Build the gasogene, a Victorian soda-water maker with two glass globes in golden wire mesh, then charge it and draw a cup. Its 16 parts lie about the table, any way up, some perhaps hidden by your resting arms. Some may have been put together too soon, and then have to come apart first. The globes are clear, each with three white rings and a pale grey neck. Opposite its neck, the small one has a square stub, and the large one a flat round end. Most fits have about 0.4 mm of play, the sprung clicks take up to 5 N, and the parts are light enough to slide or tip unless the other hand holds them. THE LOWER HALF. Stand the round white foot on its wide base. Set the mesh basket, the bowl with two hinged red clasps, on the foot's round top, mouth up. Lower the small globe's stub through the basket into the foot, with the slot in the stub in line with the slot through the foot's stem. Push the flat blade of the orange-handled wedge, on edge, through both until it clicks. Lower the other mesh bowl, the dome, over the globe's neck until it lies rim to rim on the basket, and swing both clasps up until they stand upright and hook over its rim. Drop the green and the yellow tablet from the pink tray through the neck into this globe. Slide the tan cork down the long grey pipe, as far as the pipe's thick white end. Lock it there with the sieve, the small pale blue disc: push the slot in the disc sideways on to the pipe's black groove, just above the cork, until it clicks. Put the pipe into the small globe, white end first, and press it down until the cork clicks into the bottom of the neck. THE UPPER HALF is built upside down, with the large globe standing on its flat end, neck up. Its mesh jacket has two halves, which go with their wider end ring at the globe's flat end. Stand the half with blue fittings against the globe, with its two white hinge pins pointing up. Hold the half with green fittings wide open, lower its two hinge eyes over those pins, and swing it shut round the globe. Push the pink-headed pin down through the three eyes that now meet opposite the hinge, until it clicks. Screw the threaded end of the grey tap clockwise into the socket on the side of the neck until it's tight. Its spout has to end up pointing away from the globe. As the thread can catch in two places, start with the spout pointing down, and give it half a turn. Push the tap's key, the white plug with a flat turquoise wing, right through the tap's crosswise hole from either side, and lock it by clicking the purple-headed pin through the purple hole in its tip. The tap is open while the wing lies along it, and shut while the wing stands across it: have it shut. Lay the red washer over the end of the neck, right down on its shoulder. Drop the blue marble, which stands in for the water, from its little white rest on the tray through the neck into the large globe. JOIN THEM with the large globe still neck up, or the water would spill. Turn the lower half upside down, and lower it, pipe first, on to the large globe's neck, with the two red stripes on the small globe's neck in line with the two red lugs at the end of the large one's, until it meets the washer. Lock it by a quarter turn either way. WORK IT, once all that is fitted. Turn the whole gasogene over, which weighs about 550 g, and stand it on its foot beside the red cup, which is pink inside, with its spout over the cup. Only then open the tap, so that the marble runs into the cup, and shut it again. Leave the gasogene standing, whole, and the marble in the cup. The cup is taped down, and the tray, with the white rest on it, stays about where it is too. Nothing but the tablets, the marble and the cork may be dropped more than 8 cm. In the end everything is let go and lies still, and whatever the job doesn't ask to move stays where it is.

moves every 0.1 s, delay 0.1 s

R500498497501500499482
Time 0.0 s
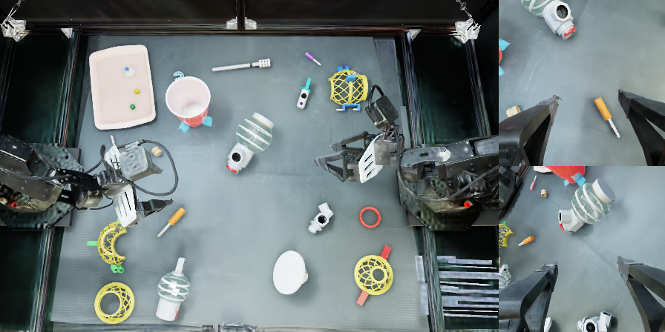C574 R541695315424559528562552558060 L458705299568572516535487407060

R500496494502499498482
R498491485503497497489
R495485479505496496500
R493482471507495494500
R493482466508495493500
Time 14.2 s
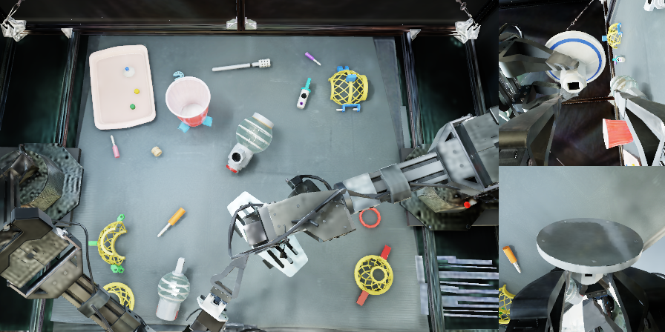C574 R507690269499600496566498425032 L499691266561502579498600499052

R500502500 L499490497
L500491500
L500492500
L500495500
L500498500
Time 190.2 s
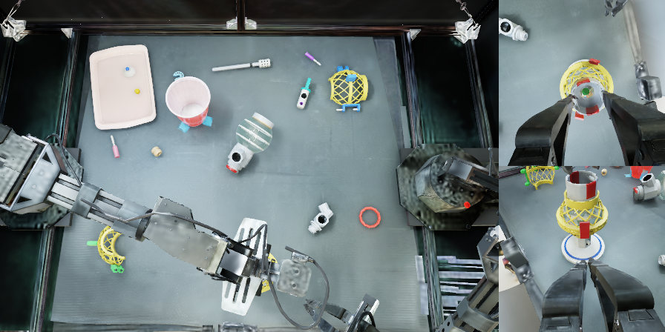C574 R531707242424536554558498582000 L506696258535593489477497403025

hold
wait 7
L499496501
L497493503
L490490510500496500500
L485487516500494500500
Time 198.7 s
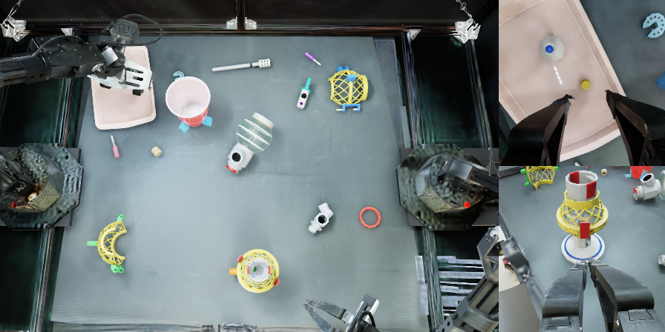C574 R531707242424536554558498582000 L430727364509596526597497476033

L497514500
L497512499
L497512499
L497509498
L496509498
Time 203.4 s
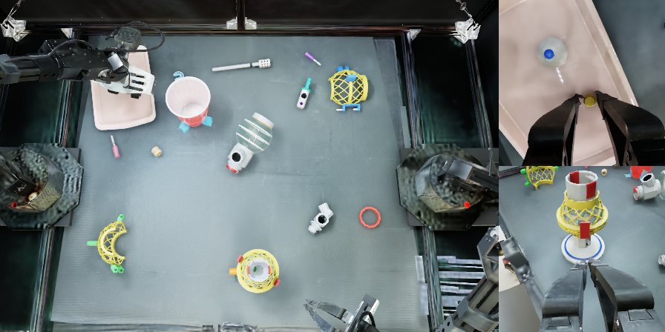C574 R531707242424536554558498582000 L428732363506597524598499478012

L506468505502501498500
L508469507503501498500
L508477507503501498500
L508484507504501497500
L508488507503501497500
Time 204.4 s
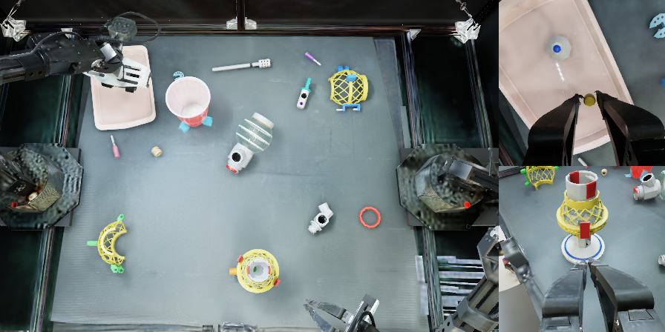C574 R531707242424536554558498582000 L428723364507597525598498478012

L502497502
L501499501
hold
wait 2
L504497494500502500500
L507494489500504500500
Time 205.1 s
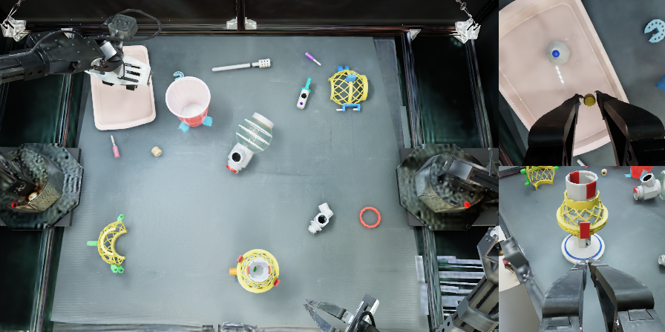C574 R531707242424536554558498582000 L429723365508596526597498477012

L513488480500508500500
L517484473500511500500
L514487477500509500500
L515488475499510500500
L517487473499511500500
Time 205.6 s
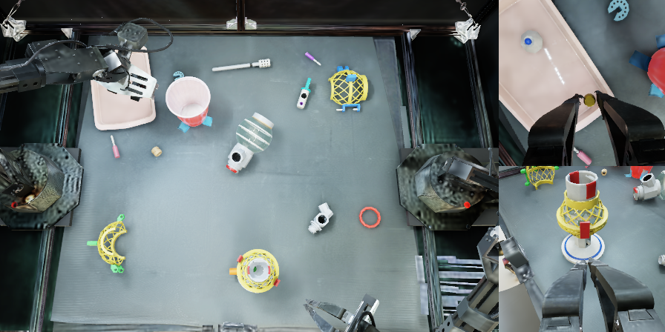C574 R531707242424536554558498582000 L435717355512596525593498464012

L516488476500509500500
L518487474500510500500
L519486472500511501500
L516489476500510501500
L517489475500510500500
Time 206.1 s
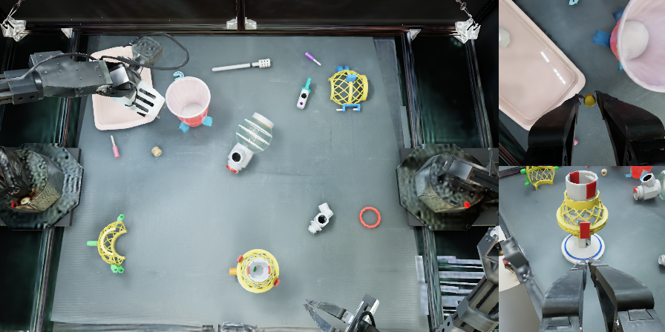C574 R531707242424536554558498582000 L443711344516596522586498448012

L518488473499510500500
L516490476499509500500
L517490473500510500500
L519489472500512500500
L518490473500511500500
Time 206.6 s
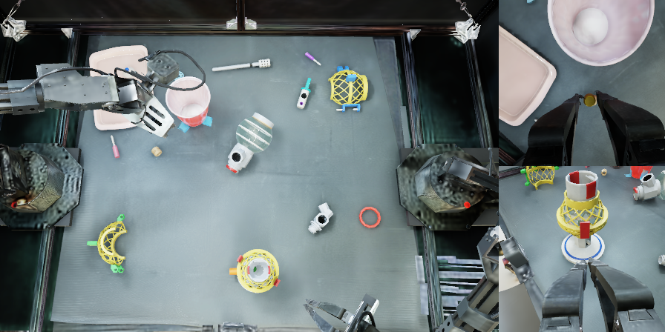C574 R531707242424536554558498582000 L451706333519596519577497436012

L519490472500511501500
L520491470500512501500
L519494471500511502500
L520494470499512502500
L521494470499513502500
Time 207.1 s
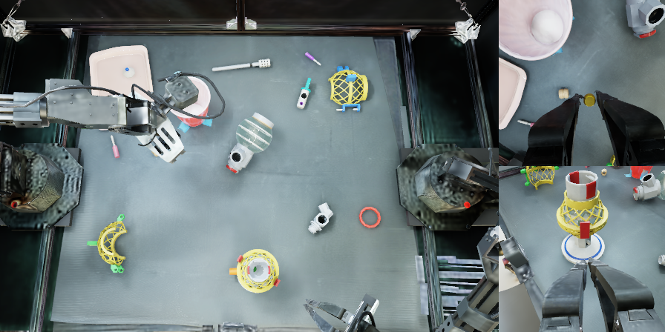C574 R531707242424536554558498582000 L460701321523596516564497424012

L519494472500511501500
L519495470500512501500
L521494468500513501500
L519495471500512501500
L520495470500512501500
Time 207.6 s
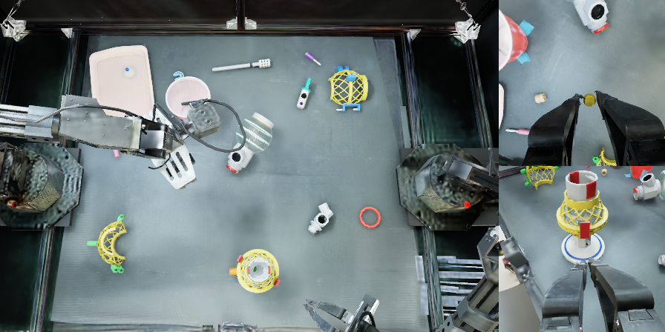C574 R531707242424536554558498582000 L468697309525596511549497413012

L522495469500512501500
L520495471500511502500
L520495470500512502500
L521495468500513501500
L519496470500511501500
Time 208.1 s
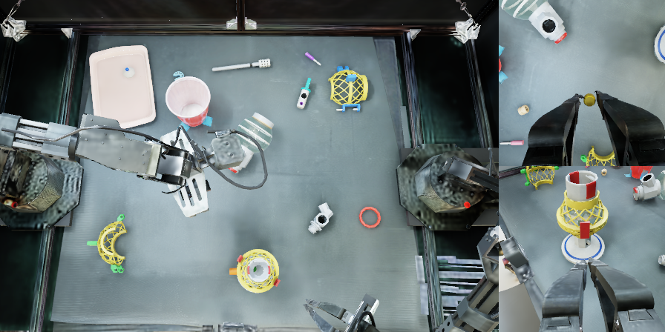C574 R531707242424536554558498582000 L478694296526596507531498405012

L520496469500512501500
L521496468500512501500
L520497470499511501500
L520497469499512500500
L522497468500513500500
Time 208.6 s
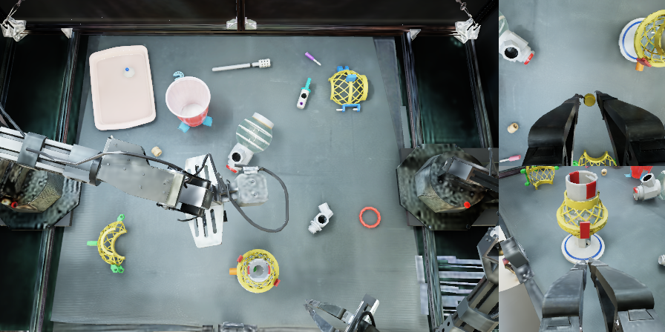C574 R531707242424536554558498582000 L487692284527596501514498401012

L520497470500512500500
L520498468500512501500
L521498467500512501500
L520498470499511501500
L517498473499510500500
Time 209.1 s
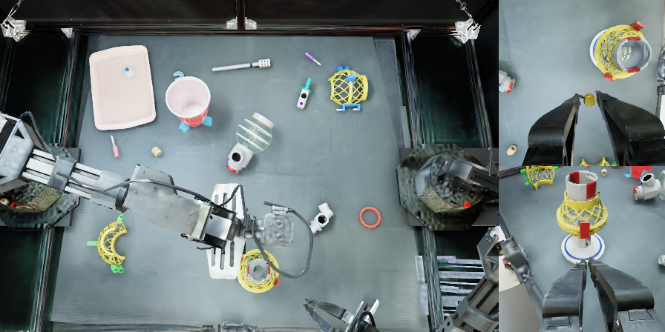C574 R531707242424536554558498582000 L497690271526596497495498400012

L515499478499509500500
L513499481500507500500
L510499484500506500500
L508499487500505500500
L506499490499504500500
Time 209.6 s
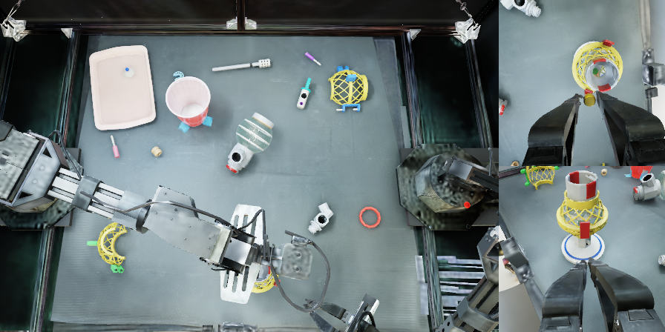C574 R531707242424536554558498582000 L502690264525597494485498401012

L505498493499503500500
L505498492499503500500
L505498492500503500500
L505499491500503500500
L504499492500503500500
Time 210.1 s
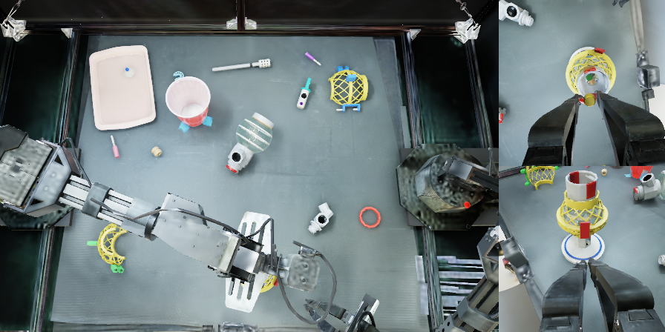C574 R531707242424536554558498582000 L504690260525597493480498402012

L503498495
L501498498
L501498499
L501498499
hold
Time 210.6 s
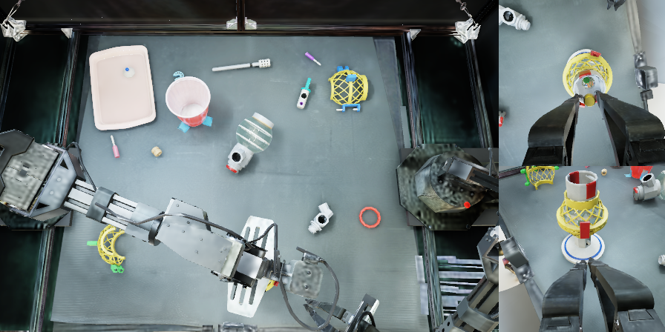C574 R531707242424536554558498582000 L505691259524597493478498402012

L500498500
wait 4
L500504500
L500508501
L500508501
L499509501
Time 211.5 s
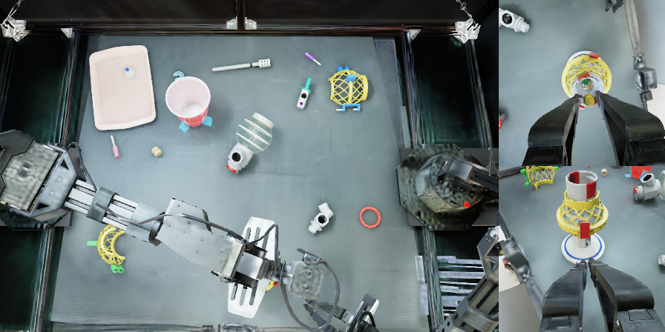C574 R531707242424536554558498582000 L506691259525596492478498402012

L499510502
L498512501
L498512501
L498511501
L498509501
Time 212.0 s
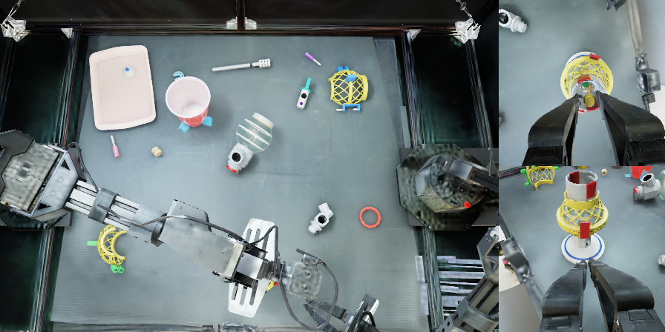C574 R531707242424536554558498582000 L506695259525596492478497403012

L498507501
L498504501
L498503501500500500515
L498503502500500500515
L498502501500500500509
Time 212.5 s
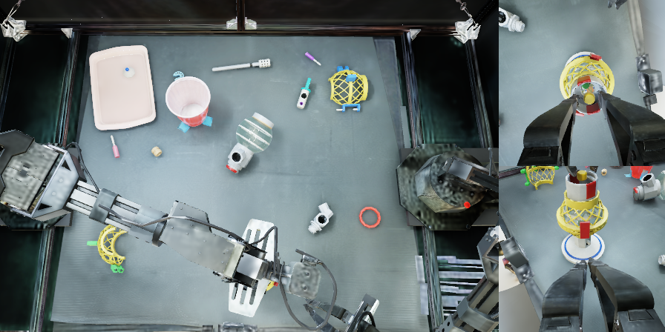C574 R531707242424536554558498582000 L506697259525596492478497403025

hold
L499498501
L499498501
L499497500
L500496500
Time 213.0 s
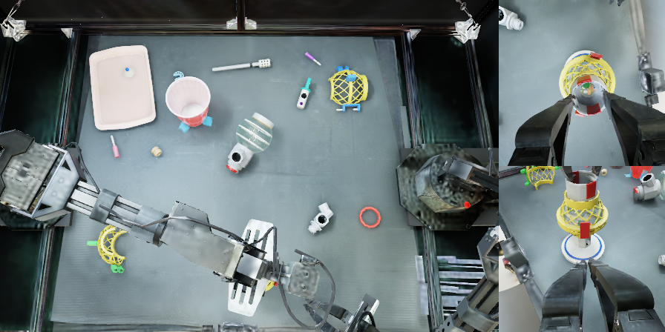C574 R531707242424536554558498582000 L505697259524597492478498403026

L500497500
hold
hold
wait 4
L500495502
L499490502
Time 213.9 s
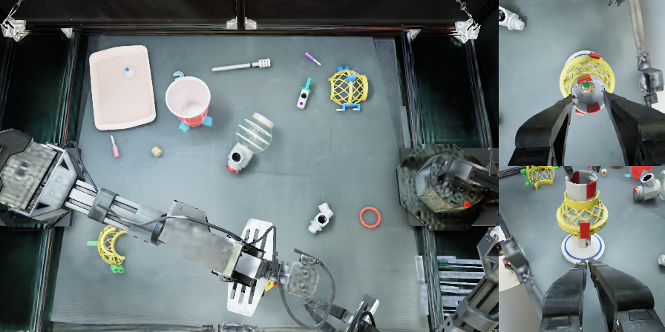C574 R531707242424536554558498582000 L505697259525597492478497403026

L504480509499500498500
L511472515498500495500
L521467527498499492522
L528466537498499490522
L528470540498499490512
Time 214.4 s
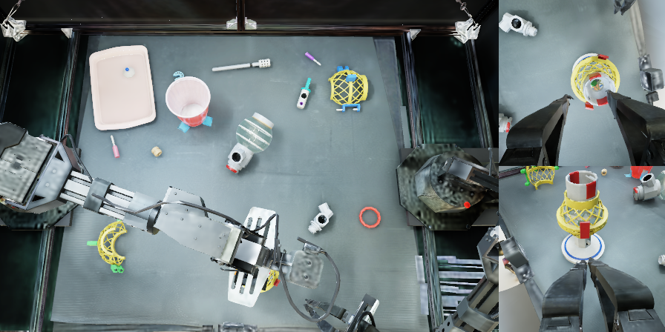C574 R531707242424536554558498582000 L509688266530595490476498403046

L525474538498499491500
L520479531498499493500
L518480531499500493500
L517481534500500493500
L515482532500499493500
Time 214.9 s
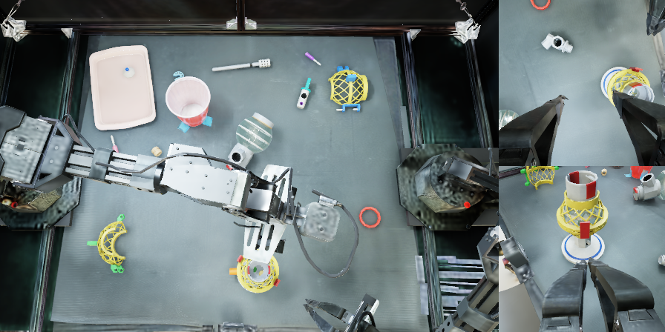C574 R531707242424536554558498582000 L516681279539592489475499403047

L514484536500499494500
L512484537501499494500
L510485535501499495500
L509487537501499495500
L507489540501499495500
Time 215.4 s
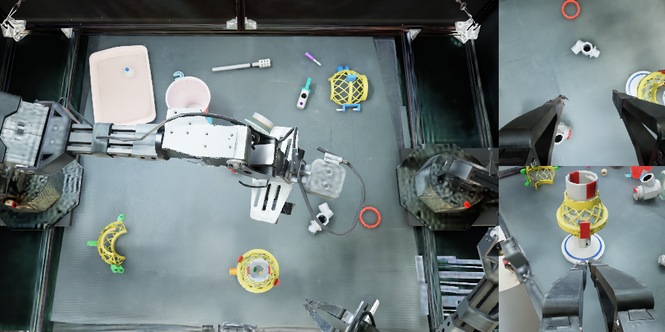C574 R531707242424536554558498582000 L520676295545589491476503403047

L505490536501499495500
L501494539501499497500
L499499541502499499500
L498500537
L496503538502498499500
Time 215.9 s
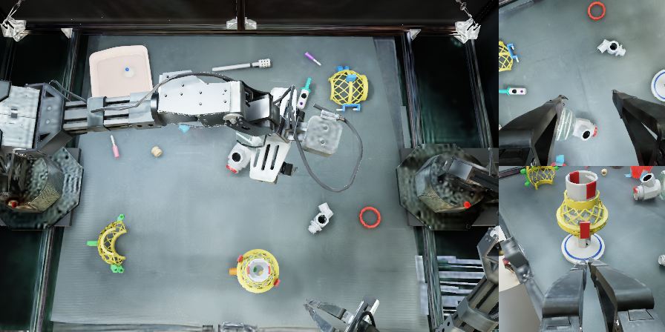C574 R531707242424536554558498582000 L521673312549587494476507403047

L494503540
L494503536502499500500
L492505538
L490506538502499501500
L490506535
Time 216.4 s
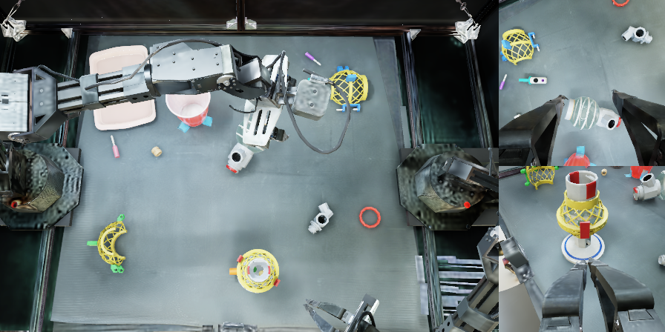C574 R531707242424536554558498582000 L517674327549587497476511403047

L487508536501498501500
L485509537501499501500
L487508534
L485510535501498501500
L483511535501498502500
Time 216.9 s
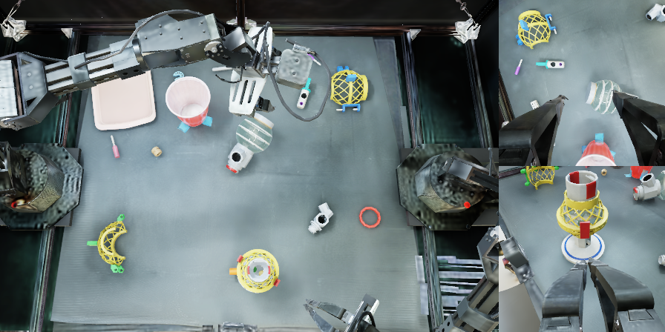C574 R531707242424536554558498582000 L512676341548588500477513404047

L484510532
L482511533501498501500
L479514533501498502500
L481512529
L479514529500498502500
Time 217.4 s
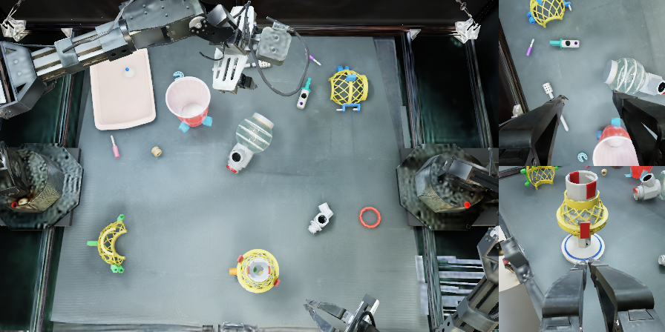C574 R531707242424536554558498582000 L503680354546589503477515404047

L477516529500499503500
L478516526500499503500
L476517526499498503500
L475520525499498503500
L477519522499498503500
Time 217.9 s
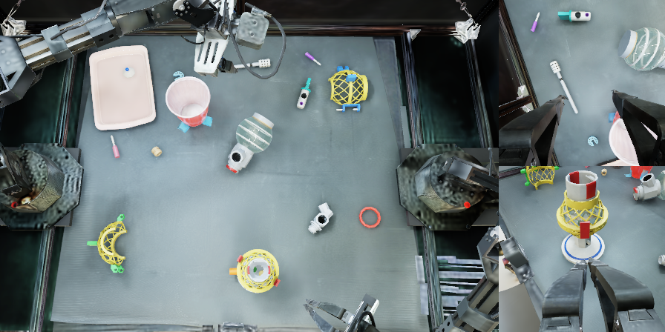C574 R531707242424536554558498582000 L492686366543590505477516404047

L475521521498498503500
L472522520498498503500
L474521518498498503500
L473523518497497504500
L471526516497498504500
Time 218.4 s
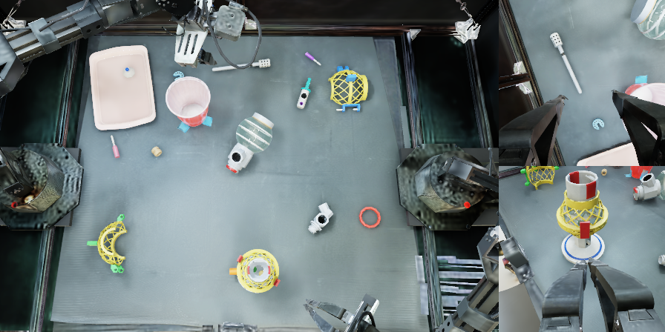C574 R531707242424536554558498582000 L481693374539592504478514403047

L473524514497498504500
L472525513496498504500
L471528511496498504500
L473526509496498504500
L473527508496498504500
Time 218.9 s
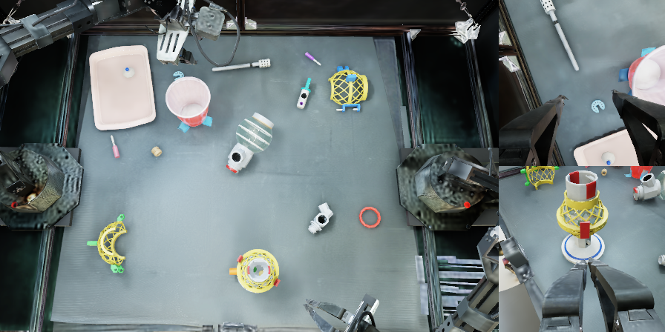C574 R531707242424536554558498582000 L469702378534594502478510403047

L471529506495498504500
L473528505495498504500
L476526504495498504500
L479524501495498503500
L482523500495498503500
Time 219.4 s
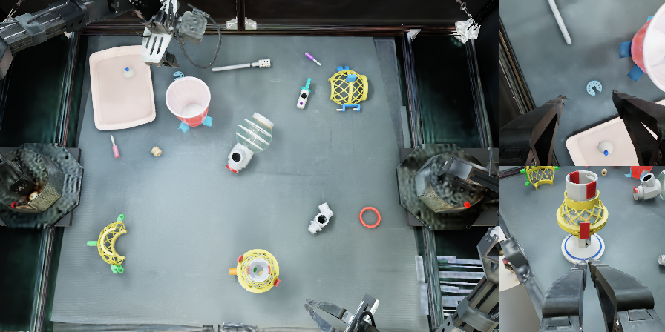C574 R531707242424536554558498582000 L459710380529596499479505402047

L485521500495498503500
L487519500496498503500
L490517500496499502500
L491517499496499502500
L491517499496499502500
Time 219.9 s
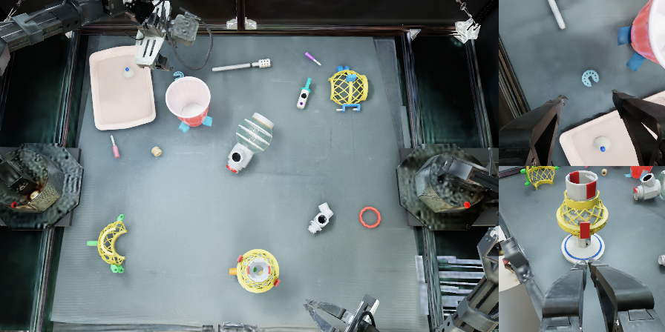C574 R531707242424536554558498582000 L453714381528596496480502402047

L491518499496499503500
L491518498495499503500
L492518499495498503500
L493516498496498503500
L495514498496499502500
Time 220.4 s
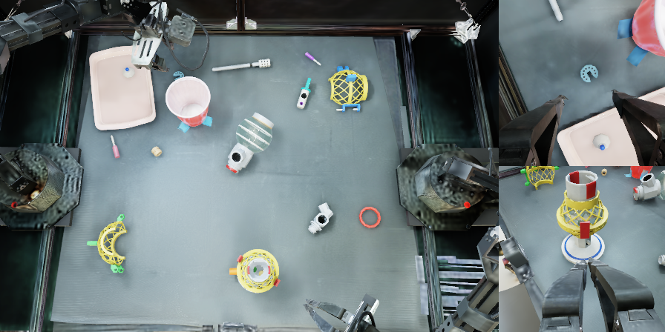C574 R531707242424536554558498582000 L451716381527596496480501402047

L496514498497499502500
L497513498497499502500
L497513498497499502500
L497509498497499501500
L498506500
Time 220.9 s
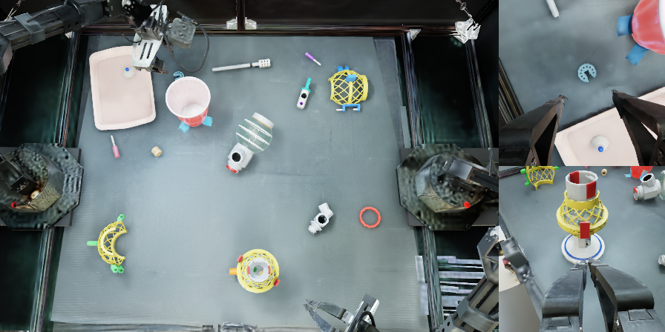C574 R531707242424536554558498582000 L451719380526596494481499402047

L499503500
hold
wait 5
L501504499
L501506500
L503513499
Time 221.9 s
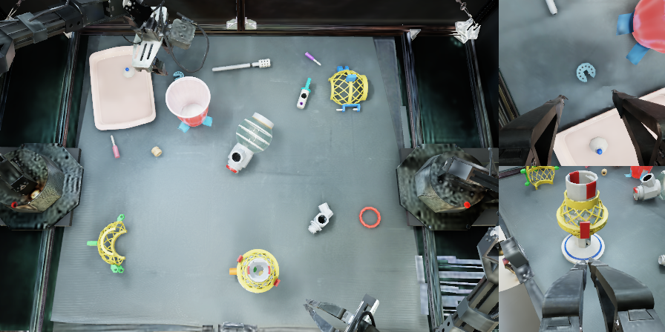C574 R531707242424536554558498582000 L450721381526596493482497402047

L505520499
L506522498500501501500
L506520497
L506515496
L506511496
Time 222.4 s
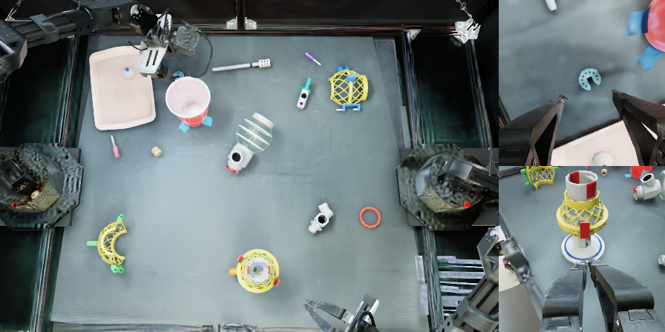C574 R531707242424536554558498582000 L452729381525597493482497402047

L505510497
L505509496
L504507496
L504507496
L504508496
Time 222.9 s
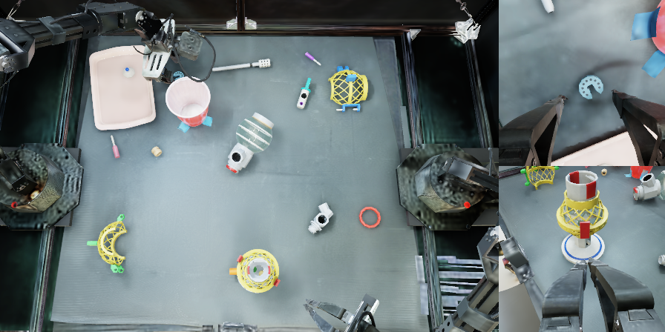C574 R531707242424536554558498582000 L453732381525597493482497402047

L503507496
L503504497
L503503497
L503502497
L502502497
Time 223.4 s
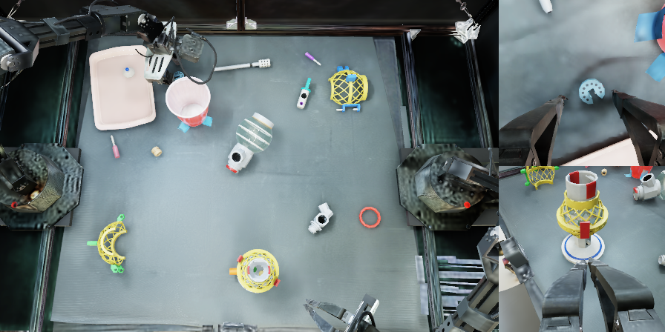C574 R531707242424536554558498582000 L453734381525597493482497402047

L503501497
L503501496
L503501497
L503501497
L502501497
L502501497
L502501497
L502501497
L502501497
L502501497
L502501497
L502501497
L503501495500501500491
L504501493500501500491
L503502494500500500494
L502501496
L501501496500500500485
L501501496499500500486
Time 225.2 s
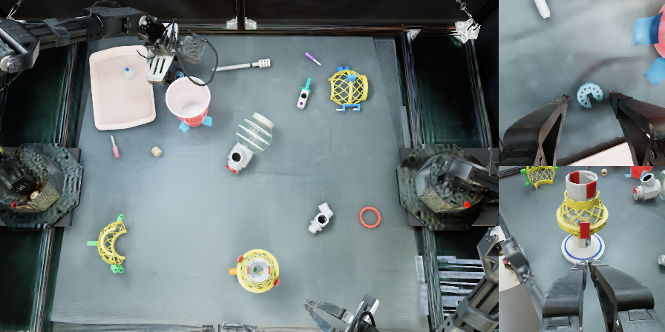C574 R531707242424536554558498582000 L454734380525596493481498402033

L500502497499500501492
hold
hold
hold
L500501500500500500489
